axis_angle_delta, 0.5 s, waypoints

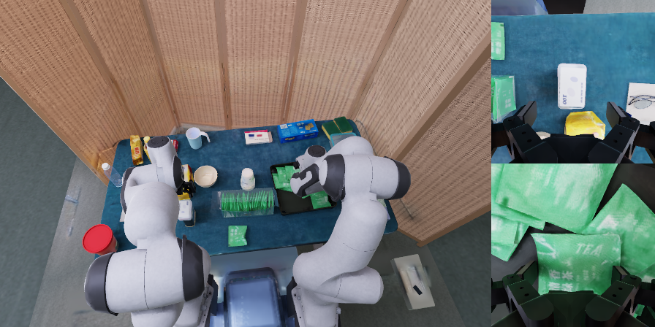R 478 -268 14, 2 -5 -100, 41 -91 6, 85. L 326 301 212, -12 0 -99, -10 100 1, 85. Camera -152 1 1215, 54 3 -84, 2 -100 -2

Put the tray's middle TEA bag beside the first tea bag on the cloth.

right position: -0.1 -0.1 0.0; rotation: -0.08 0.39 -0.92 0.3; gripper: 3.6
left position: 0.0 0.0 0.0; rotation: -0.01 0.38 -0.92 0.3
